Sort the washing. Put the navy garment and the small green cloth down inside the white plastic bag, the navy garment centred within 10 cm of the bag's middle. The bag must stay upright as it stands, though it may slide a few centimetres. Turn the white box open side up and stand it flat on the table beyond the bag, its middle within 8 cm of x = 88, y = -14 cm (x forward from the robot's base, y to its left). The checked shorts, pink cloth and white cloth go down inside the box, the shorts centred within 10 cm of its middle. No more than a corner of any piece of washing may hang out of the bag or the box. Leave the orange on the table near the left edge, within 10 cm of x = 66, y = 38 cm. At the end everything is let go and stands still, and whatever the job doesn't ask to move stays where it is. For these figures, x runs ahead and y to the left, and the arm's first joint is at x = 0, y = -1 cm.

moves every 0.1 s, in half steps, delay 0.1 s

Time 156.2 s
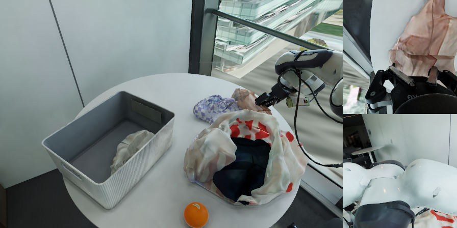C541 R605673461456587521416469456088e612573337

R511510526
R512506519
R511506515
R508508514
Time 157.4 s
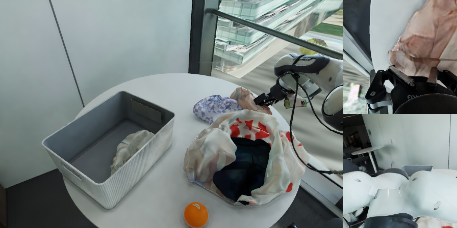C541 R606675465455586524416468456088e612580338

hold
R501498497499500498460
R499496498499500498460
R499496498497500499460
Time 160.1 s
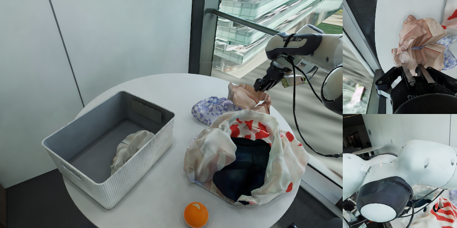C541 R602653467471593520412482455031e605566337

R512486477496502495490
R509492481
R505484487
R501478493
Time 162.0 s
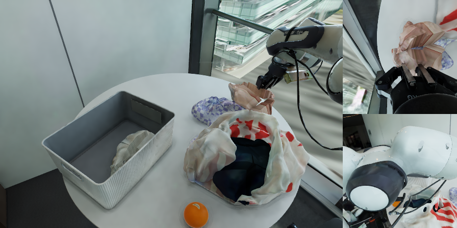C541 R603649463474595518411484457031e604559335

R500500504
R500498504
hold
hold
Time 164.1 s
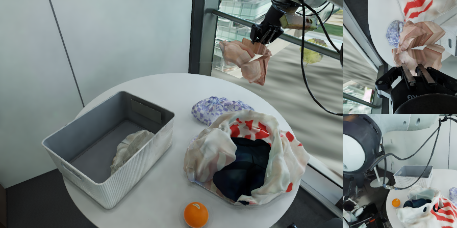C541 R581596460474594520407481469031e595537326

R372508394484546487490
R377506391486546487490
R378504393486546488490
R379502395488544488490
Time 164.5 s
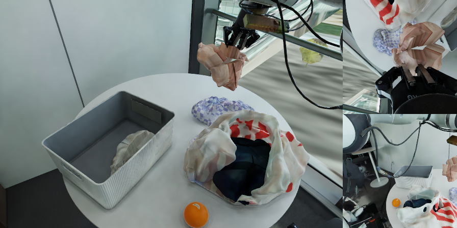C541 R557597449479596517402481490031e585528318

R380502397489544489490
R380504401491546489490
R379504406491546489490
R378504408491546489490
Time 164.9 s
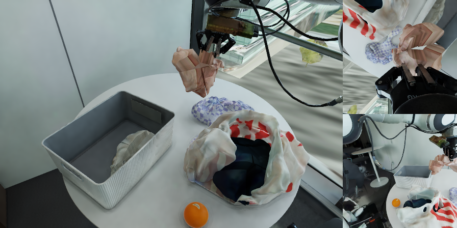C541 R533597437484598514402483511031e577523312

R378502413491544489490
R380502412491544489490
R382500413489544489490
R381498416489544489490
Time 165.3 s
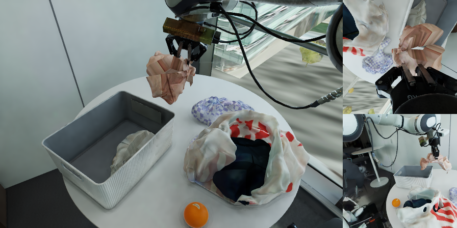C541 R509597426488599512406485531031e569522309

R377496422488544488490
R374498430488544488490
R368502437491544489490
R366504442491544489490
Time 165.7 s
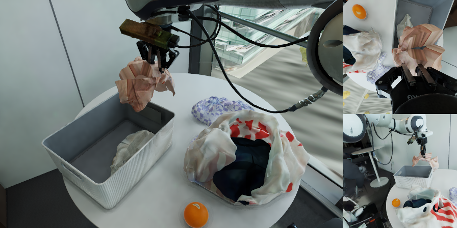C541 R488596412492599507414490550031e561524307

R365506444491544489490
R366520451493548494490
R367532454497550499490
R392574466498540496490
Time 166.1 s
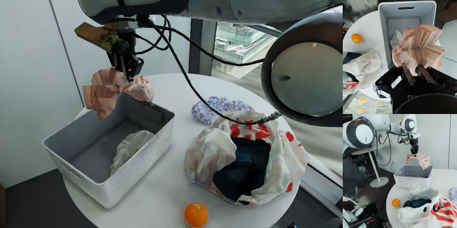C541 R465597401494600503426494567031e550532309

R417610473497530493490
R453642492495518489490
R480660509495512489490
R497668519499508492490
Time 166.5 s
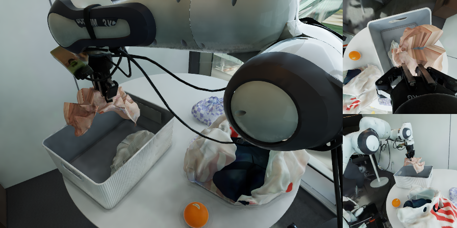C541 R451613393497600499434498575031e541541311

R505668522502508495490
R507666517505506496490
R510664509505504496490
R512648503505504496490
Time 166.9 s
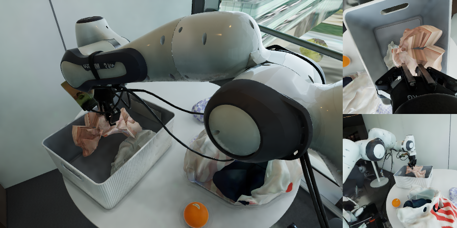C541 R449639396498600498436500576031e537552315

R514632503505504496490
R514602503504504494490
R519582503504504494490
R515548504505504496490
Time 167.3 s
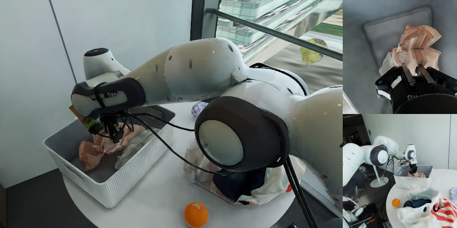C541 R449659395498600497436501577031e535559317

R511522504505504496490
R510506502505504496490
R512502502505504496490
R512502502505502496490
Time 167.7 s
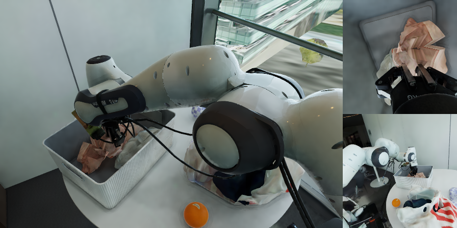C541 R450663396498600498436500577031e534561317

R512504502505502496490
R511504500
R510502498
R510500498
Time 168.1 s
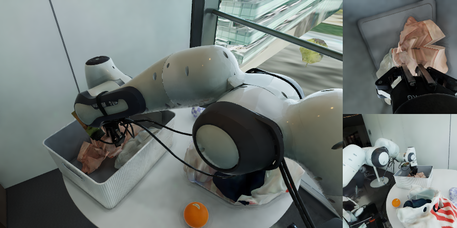C541 R450664396499600500437500577031e534561317

R509500496
R509498496
R507498495
R505496496
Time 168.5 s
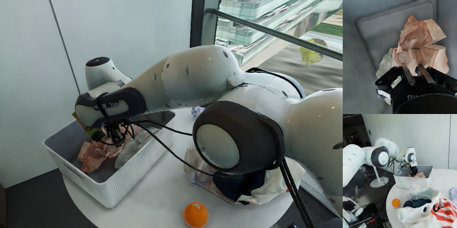C541 R451664396499600500437500577031e534561317

R504496498
R500498500
hold
hold
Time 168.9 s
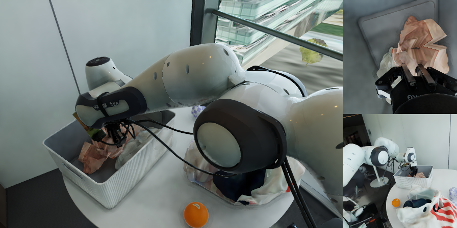C541 R451664396500600500437500577031e535560317

hold
hold
hold
R498496501500500500540
R498494501500500500540
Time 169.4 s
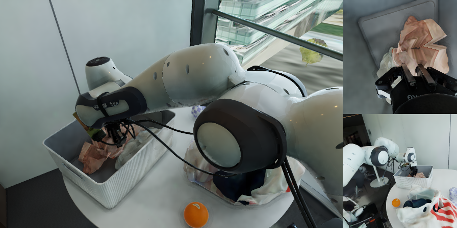C541 R451664396500600500437500577031e535560317

R498494501500500500540
R498496501500500500540
R498496501500500500539
R498498501498500501529
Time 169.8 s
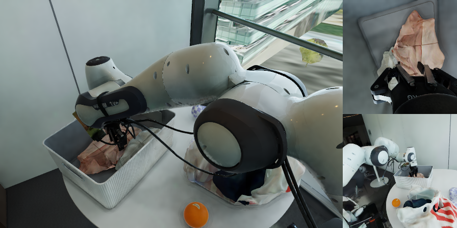C541 R451663396500600500437500577064e535560317

R497498499498500501520
R499498498498500501510
R499498498
R499500498
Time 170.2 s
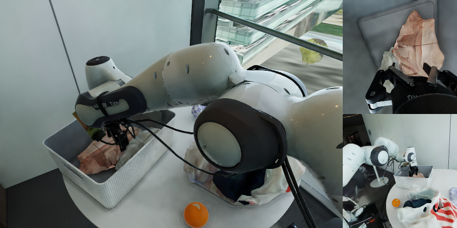C541 R451663396500600500437500577088e535559317

R499448498
R499398498
R503352501
R504328500
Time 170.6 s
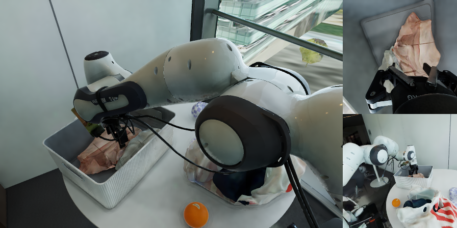C541 R451656397500600501437500577088e535557316

R527332508
R549350518
R586396539
R615434555494498502500
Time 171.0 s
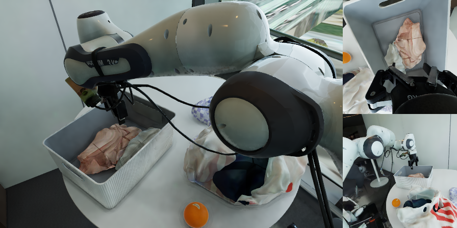C541 R456630400501600502438499578088e540547314

R636474564494496502500
R645500564494496502500
R646510562494496502500
R641510561497496503500
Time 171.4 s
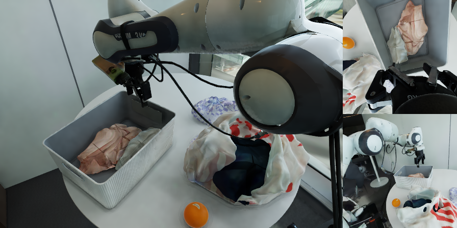C541 R476623411502600501438501579088e548541316

R638508563498494505500
R637506566501494506500
R636504568501494506500
R635504571501494506500
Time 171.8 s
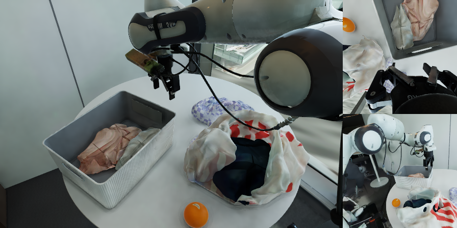C541 R499624422503600499438502578088e557538319

R633504572501496506500
R632506574501496506500
R631504577502496506500
R629504582502494506500
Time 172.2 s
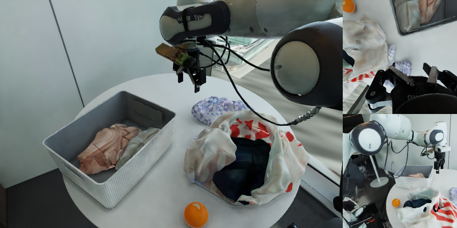C541 R522624433502600499438502578088e565538323

R626506585502494506500
R625512590501494506500
R604548582501494506500
R586582574502494506500
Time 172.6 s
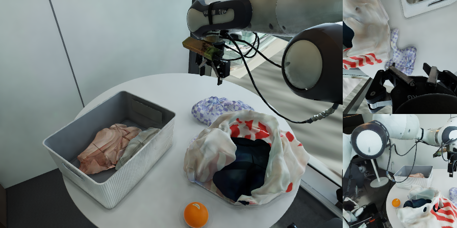C541 R544623443502600500438501578088e572541327

R544578553502494506500
R512558538504496505500
R488530529504496505500
R482508525506496504500
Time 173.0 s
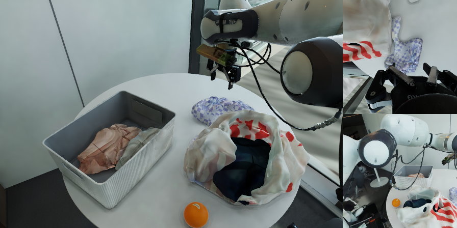C541 R555632448501600499437502578088e575547331

R483502522506496504500
R486504519504496505500
R490510517503496503500
R497512512
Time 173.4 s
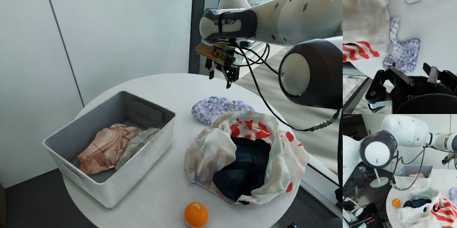C541 R553632450500600500437500577088e575548332

R499510509
R500506504
hold
R502496499
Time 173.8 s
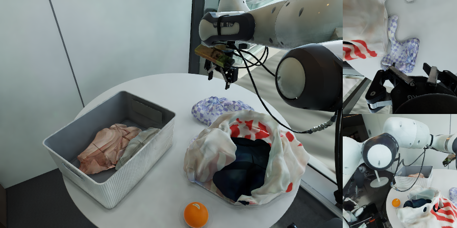C541 R552634451500600501436499577088e575550333

R501494497
R503496497
R502498495
R502498495
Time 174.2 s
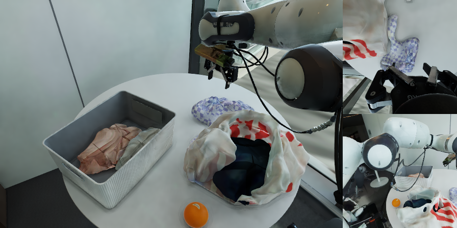C541 R552633452500600502436499577088e574550333

R500498496
R500498496
R500498496
R500498496
R500498496
R500498496
R500498496
R500498496
R500498496
R503548492498502501500
R504596489498504501500
R507640491497506499500
R507668497500508500500
R506674504500508500500
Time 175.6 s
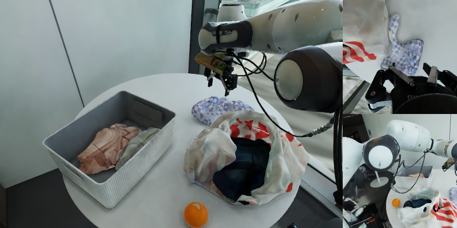C541 R553644449500600499436501577088e574552333

R503668507502506499500
R501642513504506500500
R498620516504506500500
R497592519504504500500
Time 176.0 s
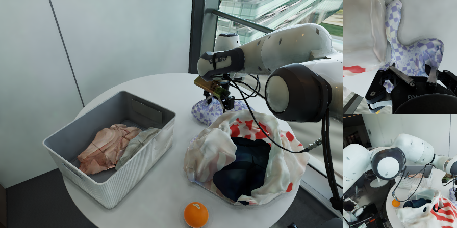C541 R554668447500600497437502578088e574561337

R496574521505504502500
R495548524507504501500
R495534519504504500500
R498528516
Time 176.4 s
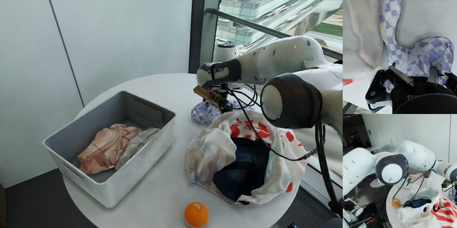C541 R554676448500600498437502578088e574566338

R497524514
R497524514
R499522513
R498522512
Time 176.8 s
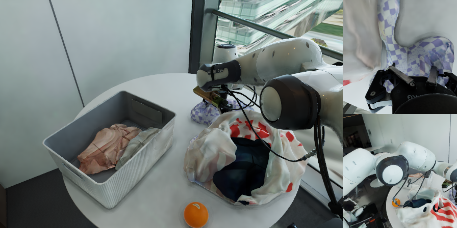C541 R554677449500600498438501578088e574568338

R499518507
R500514504
R501512502
R501510502
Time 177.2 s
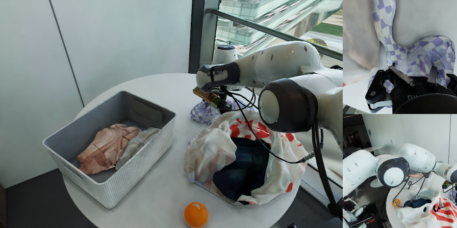C541 R554678450500600499438501579088e574570339

R500508500502500499460
R500506500502500499460
R500508500502500499460
R500512496500500500460
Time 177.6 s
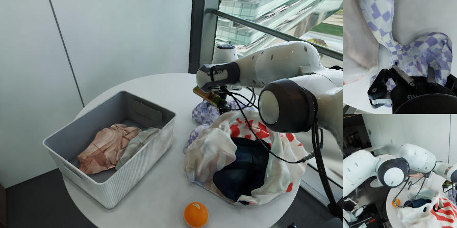C541 R554677451500600500439500579070e574570339

R502520488497500499460
R504526483497500499460
R504524485497500499460
R504524485497500499460
